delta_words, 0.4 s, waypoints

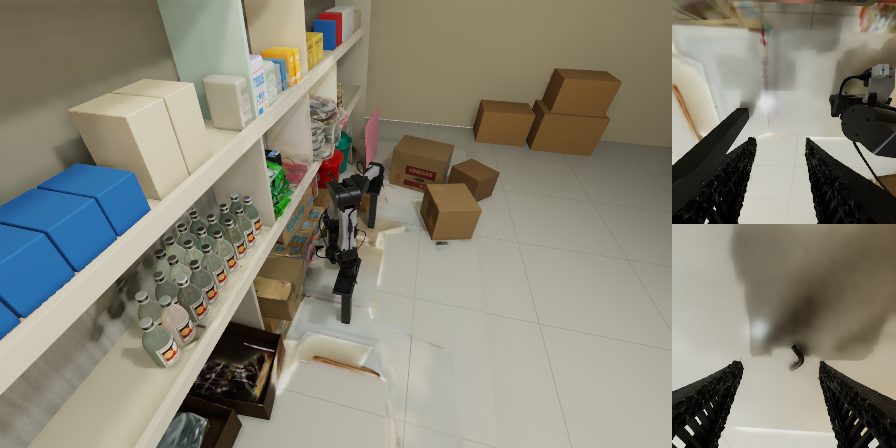R 65 1341 1268, -2 100 -4, 23 4 97, 82. L -5 1107 1080, 1 100 0, 24 0 97, 53. Camera 1370, 0 64 77, 100 0 0

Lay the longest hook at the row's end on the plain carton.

R right 3 down 12 away 14 tipaway 2 cw 1 tipright 1 open 1 L right 0 tipaway 0 open 1
